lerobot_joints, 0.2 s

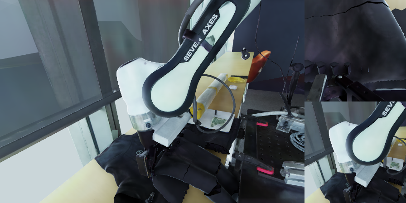R joints 18 46 10 -97 -3 132 27, 536 298 47, -23 0 -97, -2 100 1, 89. Camera 341 578 444, 54 -73 -41, -82 -56 -9
{"j1.pos": 18.1, "j2.pos": 46.2, "j3.pos": 10.0, "j4.pos": -97.2, "j5.pos": -2.6, "j6.pos": 131.7, "j7.pos": 26.7, "grip.pos": 100}

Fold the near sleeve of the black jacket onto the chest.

{"j1.pos": 19.1, "j2.pos": 45.8, "j3.pos": 8.9, "j4.pos": -99.7, "j5.pos": -3.7, "j6.pos": 137.0, "j7.pos": 28.1, "grip.pos": 100}
